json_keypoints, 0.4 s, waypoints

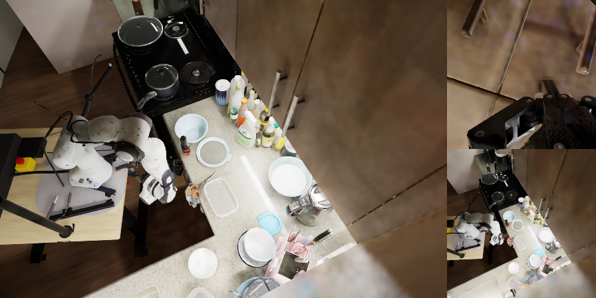R 454 84 -111, 61 76 -22, -8 33 94, 0. Camera 629 -678 1432, 3 47 -88, 100 -7 0
{"arm": {"points": [381.3, -7.7, -85.1, 455.2, 80.5, -120.7, 453.5, 87.3, -101.6]}}

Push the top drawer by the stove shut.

{"arm": {"points": [361.5, -54.6, -65.3, 425.4, 38.4, -107.4, 423.4, 46.1, -88.6]}}
